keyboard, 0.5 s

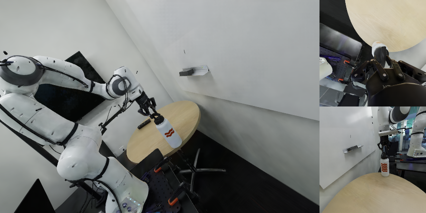R -288 373 864, -1 100 0, 68 1 73, 40. Camera 654, -23 36 90, 84 54 0

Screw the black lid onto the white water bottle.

> r49 x1
